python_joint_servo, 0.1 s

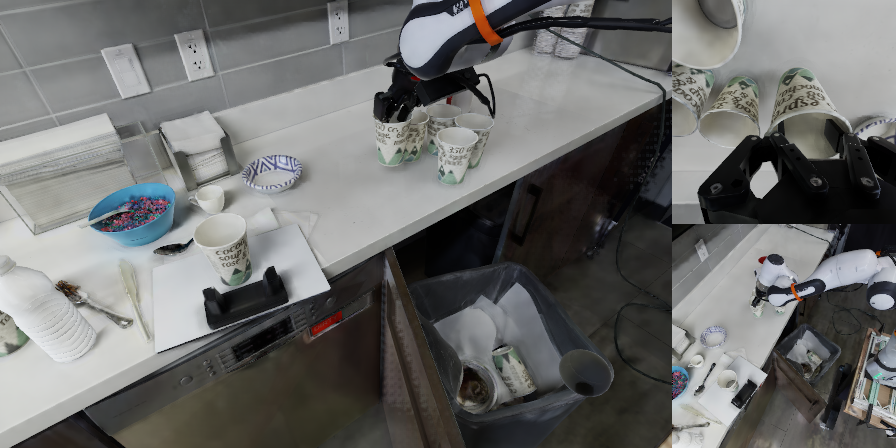R joints 5 25 -4 -97 4 146 -4, 765 28 147, 38 3 -92, -5 100 1, 53. Camera 160 519 517, 67 -36 -65, -52 -85 -7
arm.servo_j([0.094, 0.444, -0.069, -1.693, 0.078, 2.545, -0.069])
arm.gripper.move(0.053)

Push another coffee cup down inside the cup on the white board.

arm.servo_j([0.098, 0.442, -0.076, -1.651, 0.066, 2.486, -0.058])
